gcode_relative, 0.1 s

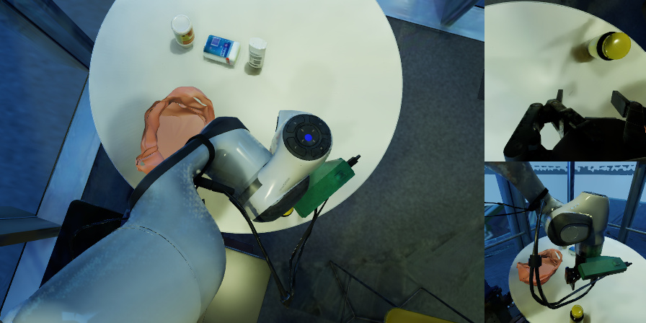R 432 -246 130, -2 -1 -100, -83 55 1, 78. Camera 315 -186 921, 14 4 -99, 30 -95 0

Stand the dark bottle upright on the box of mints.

G91 G1 X-9.3 Y-5.1 Z0.3 A0.0 B0.0 C-1.1 S78.1
